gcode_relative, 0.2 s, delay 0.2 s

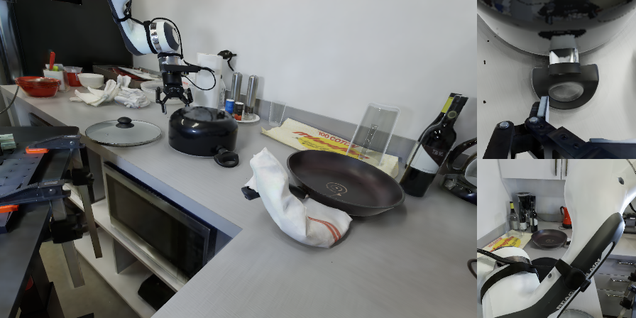R 504 420 57, 5 -45 -89, -99 -12 0, 88. Camera 301 -519 342, 43 79 -43, 90 -42 13

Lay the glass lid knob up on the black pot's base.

G91 G1 X-25.3 Y-7.2 Z3.9 A3.9 B0.0 C-2.4 S88.0
